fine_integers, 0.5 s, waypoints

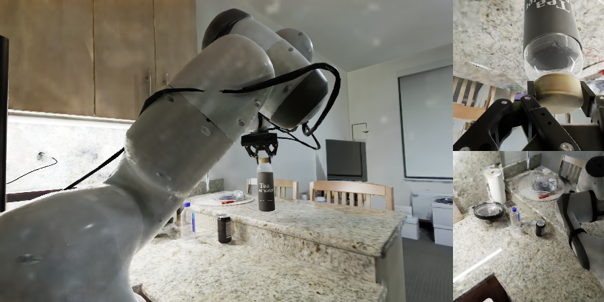R 714 241 543, 53 26 -81, -46 89 -2, 49. Camera -89 -318 567, 71 70 3, 70 -71 -4
71417,24097,54264,-6032,24483,1707,4895

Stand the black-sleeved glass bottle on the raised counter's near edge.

75958,20624,53177,-5225,24778,1562,896
